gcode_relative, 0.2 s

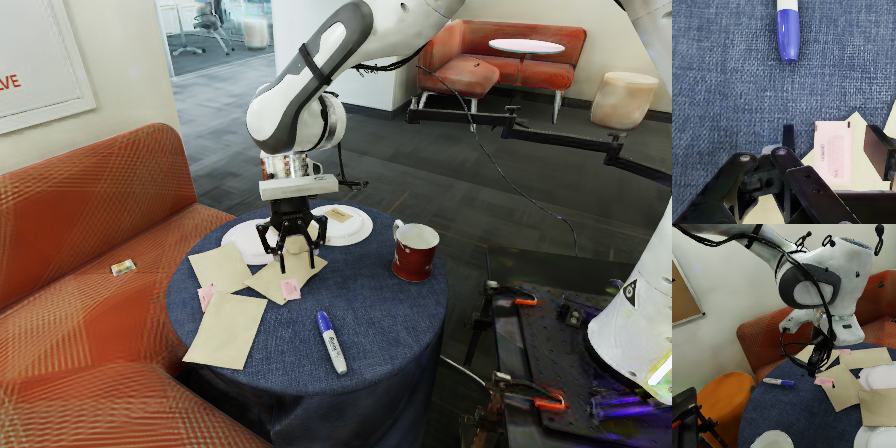R 575 -78 73, -21 37 -90, 88 48 0, 55. Camera 374 494 579, 18 -81 -56, -97 -22 2

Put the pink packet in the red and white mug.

G91 G1 X4.1 Y-4.5 Z-6.0 A0.8 B0.7 C-0.4 S54.4
